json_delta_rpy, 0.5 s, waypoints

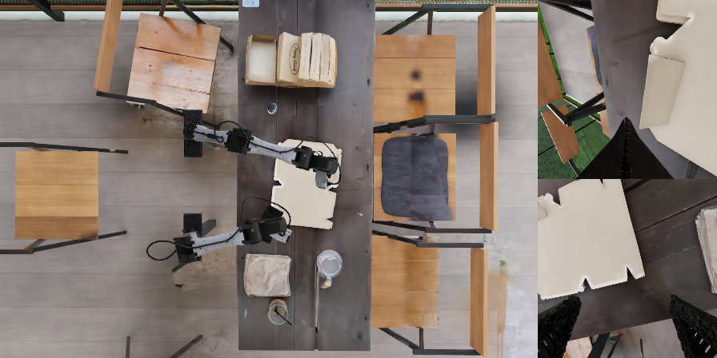R 358 -144 178, 31 6 -95, -38 -91 -18, 94. L 614 83 109, 61 -9 -78, -78 7 -62, 0. Camera 352 33 2029, -1 0 -100, 100 1 -1

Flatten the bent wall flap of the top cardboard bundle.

{"right": {"position": {"x": 0.1, "y": 1.0, "z": -1.5}, "rotation": {"roll": 0.1, "pitch": 0.4, "yaw": 0.0}}, "left": {"position": {"x": 3.4, "y": -6.3, "z": -75.3}, "rotation": {"roll": 2.6, "pitch": 3.4, "yaw": -0.1}}}
